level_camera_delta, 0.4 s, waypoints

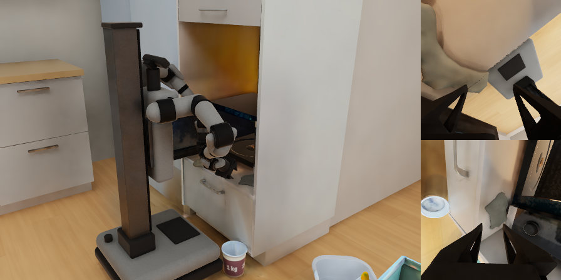R 111 767 1625, 50 67 55, 44 -74 50, 41. L -42 778 1870, -1 98 -19, -2 -19 -98, 89. Camera 840, 0 34 94, 100 0 0

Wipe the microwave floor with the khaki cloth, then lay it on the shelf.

R500500501500500500501 L520490535515480502500
